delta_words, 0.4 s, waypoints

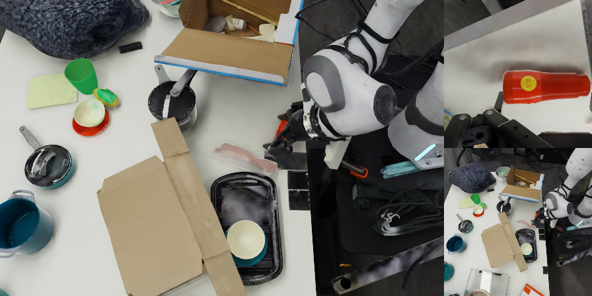R 106 839 474, -48 82 30, -46 6 -89, 88. Camera 854, -3 89 46, 100 3 0

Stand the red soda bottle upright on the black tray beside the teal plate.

R right 2 up 14 near 4 ccw 1
